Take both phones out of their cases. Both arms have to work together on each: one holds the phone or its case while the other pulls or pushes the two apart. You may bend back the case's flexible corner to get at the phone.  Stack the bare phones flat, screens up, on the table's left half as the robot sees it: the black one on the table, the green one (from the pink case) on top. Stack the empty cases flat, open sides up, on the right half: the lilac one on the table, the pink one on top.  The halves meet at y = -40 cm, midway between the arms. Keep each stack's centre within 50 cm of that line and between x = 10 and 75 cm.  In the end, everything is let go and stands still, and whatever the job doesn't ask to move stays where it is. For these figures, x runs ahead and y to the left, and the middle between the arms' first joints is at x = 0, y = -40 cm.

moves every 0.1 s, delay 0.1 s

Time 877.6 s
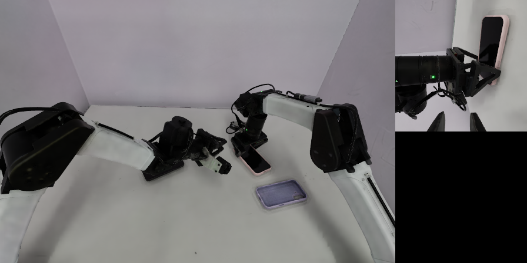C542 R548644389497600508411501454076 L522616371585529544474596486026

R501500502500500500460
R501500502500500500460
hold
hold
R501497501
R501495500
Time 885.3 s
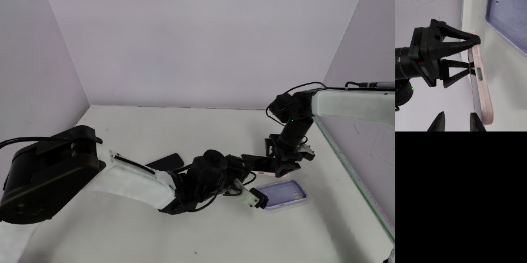C542 R561628358485599496490502599075 L539614347579524557473596498026

L493515502
L494515502
L494515502
L494515502
L493515502
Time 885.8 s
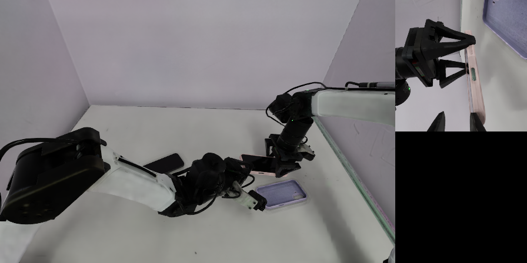C542 R561628358486599496490502599075 L538616347579523557474596498026

L493515502
L493515502
L493515502498500503500
L493515502498500503500
L493514502498500503500
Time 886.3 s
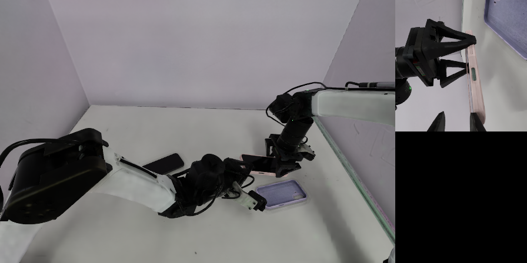C542 R561628358486599496490502599075 L538616347580522557475597499026

L494513502499500503500
L496510503
L498504502
L502495499
L504491497
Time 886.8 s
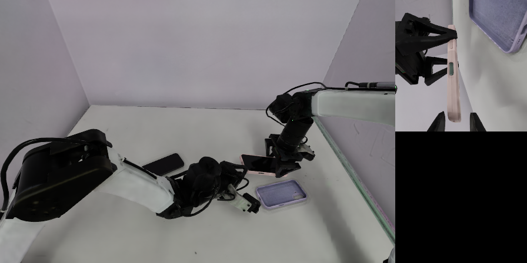C542 R561628358485599496490502599075 L536622348578526557471596497026

L504491497
L504491497
L503492497
L503492498
L502492499
L502492500
L502492500
L497491497
L492490493
L487489490
L484489487
L490481490
L497475494
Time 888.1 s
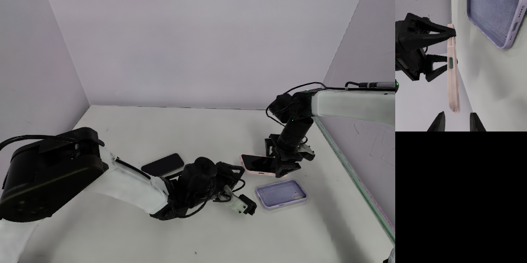C542 R561628358485599496490503599075 L532621346578527557470595496026

L501469497501500497500
L502469499
L505478500
L508485503
L509492504
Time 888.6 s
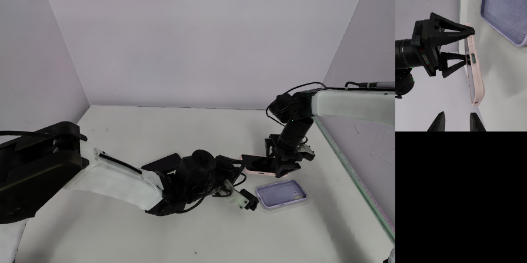C542 R561628358485599496490503599075 L532613346579525557472596497026

L507497503
L505500502
L503503502
L503505502
L503504501
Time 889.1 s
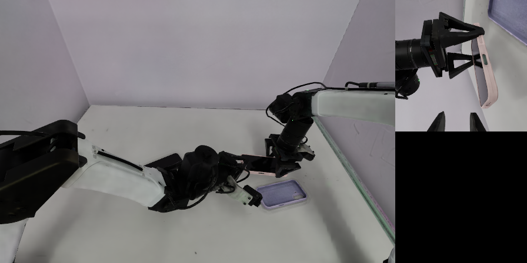C542 R561628358485599496490503599075 L534610346579524557472596498026

L503504501
L502505501
L501507501
L501508500
L500508500
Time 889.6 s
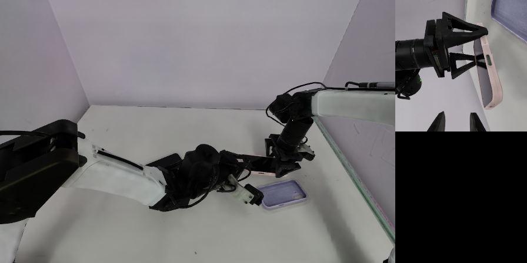C542 R561628358485599496490503599075 L535610347579523557473596498026

L500504500
hold
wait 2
L504500502
L508502504
L511503506
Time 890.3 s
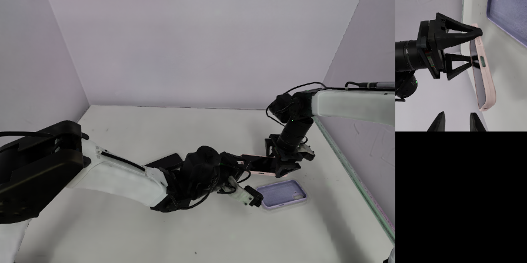C542 R561628358485599496490503599075 L535611347579524557472596498026

L512507506
L506511504
L502512502
L498511500
L497509500
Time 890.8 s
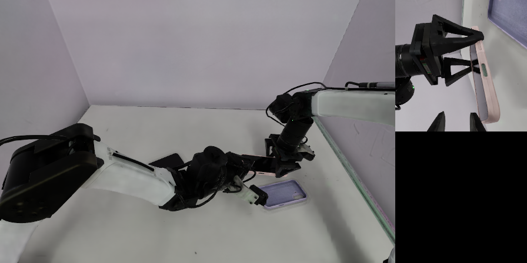C542 R561628358485599496490503599075 L539613348579524557472596498026

L496508500
L495509499
L494510498
L493512498
L492514498
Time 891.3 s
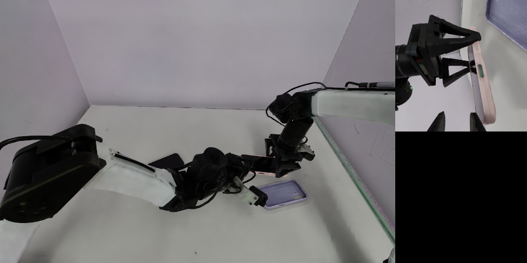C542 R561628358485599496490503599075 L539614348579524557472596498026

L493515498
L493515498
L494515499
L494515499
L494517499
